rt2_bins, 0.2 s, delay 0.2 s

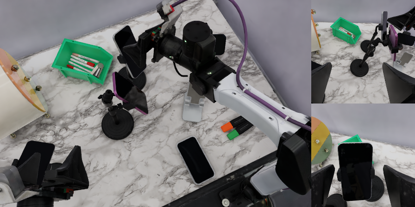R 499 -142 269, 87 48 -12, 44 -86 -25, 89. L 268 134 350, 93 -33 -13, -29 -92 27, 89. Camera 121 -16 853, 30 -15 -94, -41 -91 1

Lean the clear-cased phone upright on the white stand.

0 110 121 121 121 146 126 0 128 128 128 128 128 128 0
